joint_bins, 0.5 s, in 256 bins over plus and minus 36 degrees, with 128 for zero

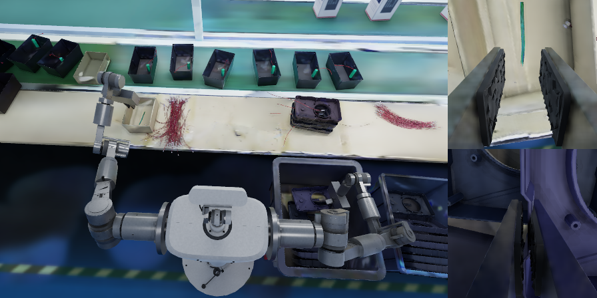R joints 119 -29 -124 -78 65 98 -91, 248 -665 -164, -25 -3 -97, 96 11 -25, 3. L joints -151 -73 110 -66 -30 106 -2, 699 533 179, 25 -4 -97, -17 -99 0, 21. Camera -149 -14 1324, 46 1 -89, 4 -100 1

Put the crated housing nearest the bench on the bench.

106 157 198 101 177 175 112 0 128 128 128 128 128 128 128 59
